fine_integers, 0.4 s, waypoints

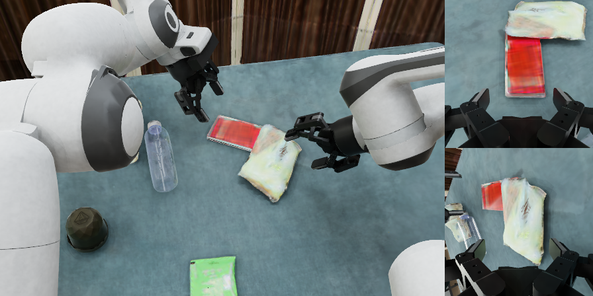R 478 -224 96, 36 59 -72, -37 -62 -69, 85. L 658 -61 73, -26 -44 -86, -86 51 0, 85. Camera -99 39 887, 61 -10 -79, -16 -99 0
47834,-22371,9647,-23029,6394,-2673,8494,65806,-6147,7254,13172,-23067,3588,8492

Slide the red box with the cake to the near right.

47737,-22608,9651,-23058,6424,-2667,8494,65904,-6339,7026,13087,-22984,3672,8493
